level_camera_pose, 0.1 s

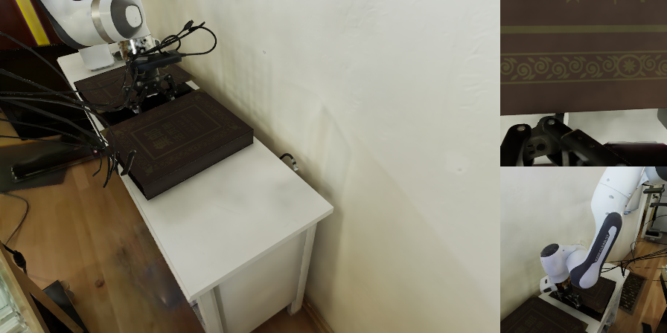R -288 540 789, 12 97 -23, -79 -5 -61, 88. Camera 570, -2 69 72, 100 3 0
R428635447512597477421495439088

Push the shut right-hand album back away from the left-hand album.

R434633436511596475420494441088
